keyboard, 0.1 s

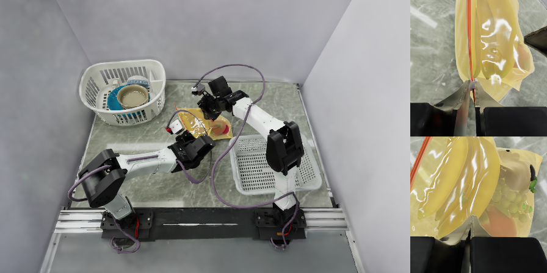R 14 811 589, -55 76 36, 55 0 84, 0. L -38 826 477, -13 47 87, 78 -49 38, 9. Camera 962, 1 86 51, 100 -1 0

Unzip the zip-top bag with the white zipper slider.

R> f2 L> a1 w1 x9
